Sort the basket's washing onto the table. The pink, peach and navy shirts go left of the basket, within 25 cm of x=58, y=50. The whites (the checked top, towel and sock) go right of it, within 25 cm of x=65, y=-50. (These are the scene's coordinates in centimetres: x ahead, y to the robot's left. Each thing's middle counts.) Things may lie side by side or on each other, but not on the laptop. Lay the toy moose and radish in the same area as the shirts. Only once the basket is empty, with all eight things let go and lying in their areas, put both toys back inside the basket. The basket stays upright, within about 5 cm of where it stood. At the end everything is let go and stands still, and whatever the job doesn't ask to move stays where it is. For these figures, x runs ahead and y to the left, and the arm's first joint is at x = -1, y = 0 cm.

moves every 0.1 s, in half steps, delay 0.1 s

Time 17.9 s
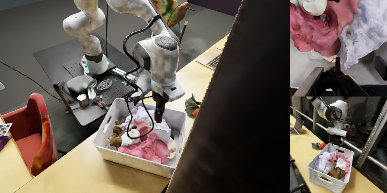C548 R512655354501600492513508599060e449544451

R348456427494454506500
R370460442496466506500
R389464455496474504500
R425468478498484504500
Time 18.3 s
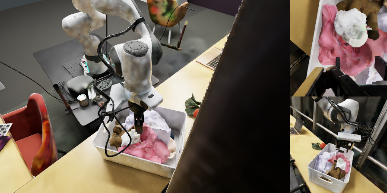C548 R492652340501600490495510599060e443543447

R452472493498490502500
R476474505500494502500
R488474512
R492474514
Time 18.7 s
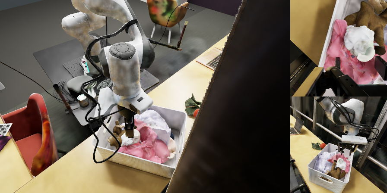C548 R487651338501599490492510599060e441543446

R492476514
R490476516
R490478516
R489484518
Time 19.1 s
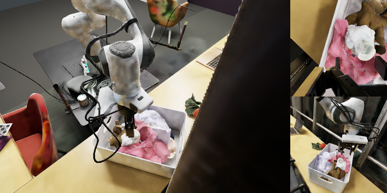C548 R487649337501599489491511599060e440542447

R490492516
R492498514
R494504508
R498506504
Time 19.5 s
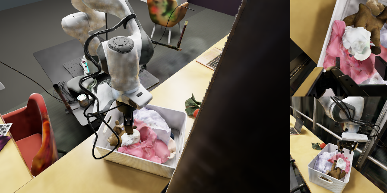C548 R486648339501599490490510599060e439541448

R500504500
R502502496
R502500496
R502500494
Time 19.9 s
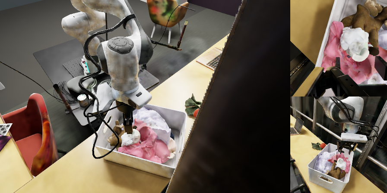C548 R486648340501599490491510599060e438541448

R502500494
R502500494
R502500494
R502500494
R502500494
R502500494
R502500494
R502500496
R502502496
R502502496
R502502498
R500506494500498500484
R500512492500496500484
R498532486500492500486
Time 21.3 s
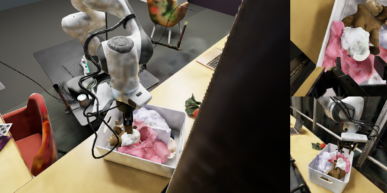C548 R486648340501599490491510599052e439541448

R499554478500486500500
R501580476500480500500
R503600478500478498500
R507604480500480498500
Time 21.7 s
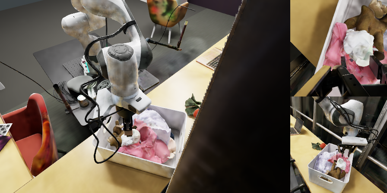C548 R485656337500599489486511598044e440544445

R508600484502484498500
R510582488502490496500
R512566490502492496500
R512550490502494494500
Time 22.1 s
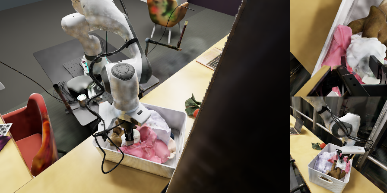C548 R485670336499599489481510598044e443549439

R510540492502494494500
R510528494502496494500
R510520494500496494500
R510510496500496494500
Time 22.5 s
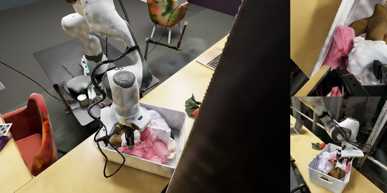C548 R485675335499599489481510598044e444551437

R510508498502496494500
R508506500502496494500
R508506500502496494500
R508506500502496496500
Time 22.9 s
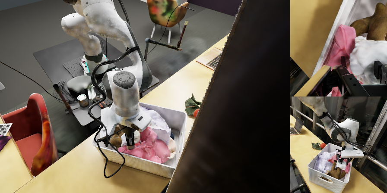C548 R485675335500599489481511598044e444552437

R506506500502496496500
R504506500
R502506500
R500504500
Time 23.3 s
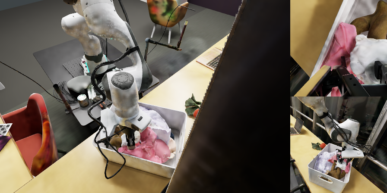C548 R486675335502599490480510597044e444552437

hold
hold
hold
R500502500500500500460
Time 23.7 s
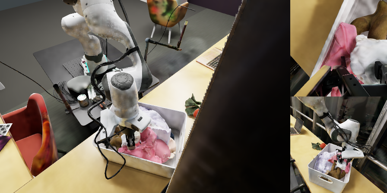C548 R486675335502599490479510597044e444552436

R500502500500500500460
R500502502500500500460
R498506508502500502470
R496508508502500502480
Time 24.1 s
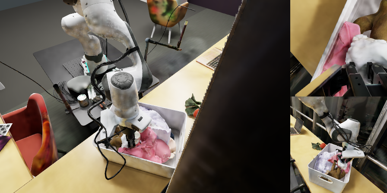C548 R486675334503599489479511597017e444552436

R496504506502500502487
R496502506502500502489
R496502506502500502490
R496502506502500502490
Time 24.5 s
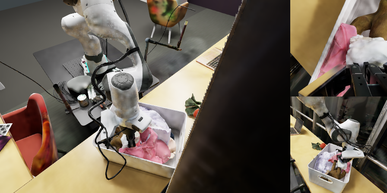C548 R486675334503599489479511597009e444552436

R496502506
R496502506
R496502506
R496502506
R496500506
R496498506
R496480506
R496462506
R496424506
R496388504
R496352500
R494330500
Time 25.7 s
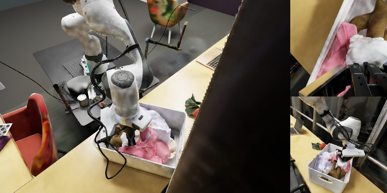C548 R487668335503600492479509597009e443550438

R492332500
R490344502
R490382502
R490416502
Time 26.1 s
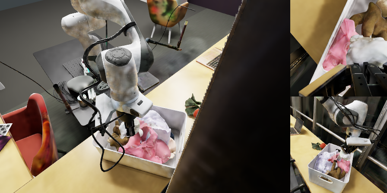C548 R487648335504600492479509597009e439544443

R490446500496502504491
R490464498496502504491
R490470496496502504491
R492470496496502504491
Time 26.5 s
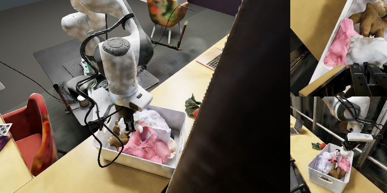C548 R487646335504600492479509597009e438543445

R492470496496502504491
R492470496496502504491
R492472498496502504491
R496478500
R500486504
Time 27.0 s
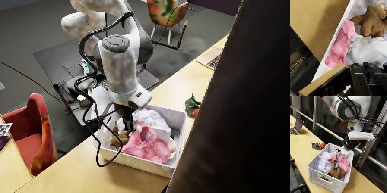C548 R486642334502600490478510597009e438542446

R500496504
hold
R498506502
R498506500
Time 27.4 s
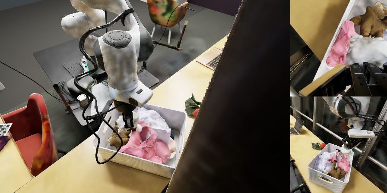C548 R486641335502599490479510597009e438542446

R498506502
R500506500
R500504500
hold
hold
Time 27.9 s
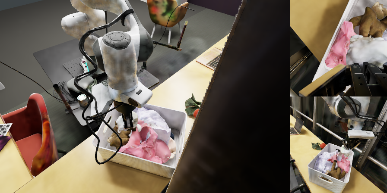C548 R486642335502600490479510597009e438542446

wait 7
R496500496498502500491
R490498496
R458496491500514500491
R428492486500524500491
R385484478502540500491
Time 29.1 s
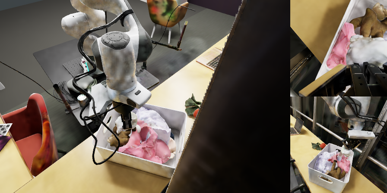C548 R482642333501599490484510598009e437541446

R353476476502552498491
R331472477502562498491
R321470481504568496491
R322476485504570496491
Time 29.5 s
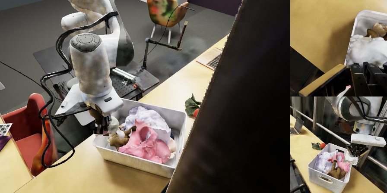C548 R462640327498599489507512599009e433540446

R326484487504572496491
R346512489504566496491
R364536490504562494491
R398582493504550494491
